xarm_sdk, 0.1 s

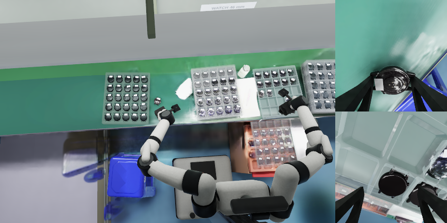R 432 -463 44, 0 0 -100, 46 -89 0, 69. L 432 292 14, 0 0 -100, -90 -44 0, 50. Camera 147 284 1391, 23 -2 -97, -8 -100 0
right.set_servo_cartesian([431.6, -463.1, 44.0, -179.9, -0.1, 27.1])
right.set_gripper_position(656)
left.set_servo_cartesian([431.9, 291.6, 14.3, 179.8, 0.3, -64.0])
left.set_gripper_position(475)

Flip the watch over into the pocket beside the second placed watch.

right.set_servo_cartesian([432.3, -447.5, 83.9, -172.5, -3.7, 26.7])
right.set_gripper_position(658)
left.set_servo_cartesian([433.1, 286.6, 33.8, 179.8, -0.2, -64.1])
left.set_gripper_position(354)
